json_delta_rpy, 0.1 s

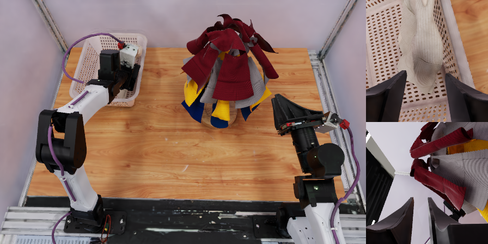R 259 -233 349, 94 21 25, 23 15 -96, 19. L 511 252 127, 82 -9 -57, -27 -93 -24, 53. Camera -161 -6 962, 50 3 -87, 3 -100 -2

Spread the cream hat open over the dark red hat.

{"right": {"grip": 0.23}, "left": {"position": {"x": 3.8, "y": -0.6, "z": -3.2}, "grip": 0.63}}
